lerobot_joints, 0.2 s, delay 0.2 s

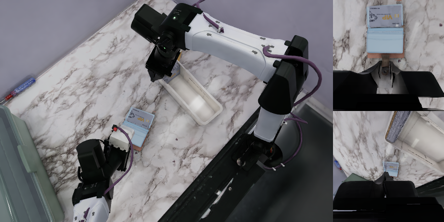R joints 11 108 100 -68 2 82, 394 -197 150, 23 3 -97, -92 -32 -23, 0. L joints -33 104 55 0 25 26, 323 35 21, 26 -66 -70, -93 -37 1, 20. Camera 149 3 752, 21 -22 -95, -72 -69 0
{"right_j1.pos": 11.1, "right_j2.pos": 108.3, "right_j3.pos": 99.8, "right_j4.pos": -67.5, "right_j5.pos": 1.8, "right_j6.pos": 82.1, "right_grip.pos": 0, "left_j1.pos": -33.1, "left_j2.pos": 104.4, "left_j3.pos": 55.2, "left_j4.pos": -0.2, "left_j5.pos": 24.8, "left_j6.pos": 26.1, "left_grip.pos": 23}

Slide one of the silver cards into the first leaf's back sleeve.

{"right_j1.pos": 11.1, "right_j2.pos": 108.3, "right_j3.pos": 99.8, "right_j4.pos": -67.5, "right_j5.pos": 1.8, "right_j6.pos": 82.1, "right_grip.pos": 0, "left_j1.pos": -40.4, "left_j2.pos": 93.9, "left_j3.pos": 41.5, "left_j4.pos": 8.5, "left_j5.pos": 6.0, "left_j6.pos": 5.4, "left_grip.pos": 15}
